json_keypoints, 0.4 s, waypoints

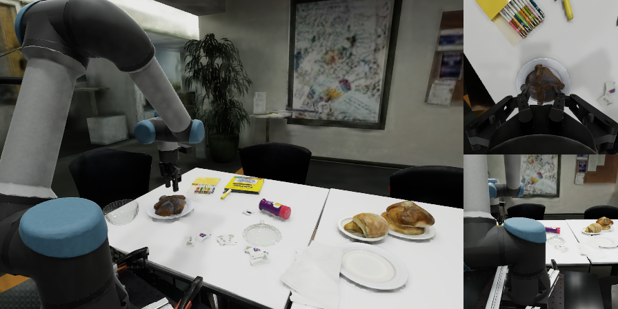R 511 315 97, 0 0 -100, -22 -98 0, 51. Camera -164 -453 512, 79 55 -28, 57 -82 -2
{"arm": {"points": [510.7, 314.8, 216.6, 519.2, 349.5, 96.7, 503.4, 280.4, 96.6]}}

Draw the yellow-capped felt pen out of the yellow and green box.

{"arm": {"points": [691.8, 207.3, 184.8, 685.9, 242.2, 64.7, 696.7, 171.6, 64.9]}}
